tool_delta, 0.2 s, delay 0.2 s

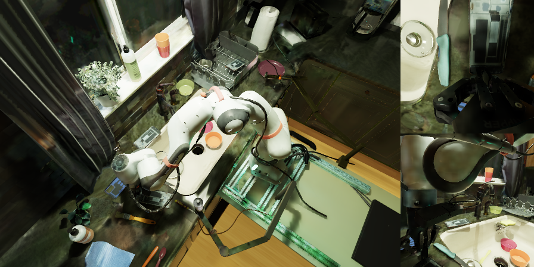R -299 1152 360, 3 100 0, -23 0 -97, 13. Camera 1182, 0 85 52, 100 0 0

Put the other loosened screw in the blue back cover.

R502504496500497496501
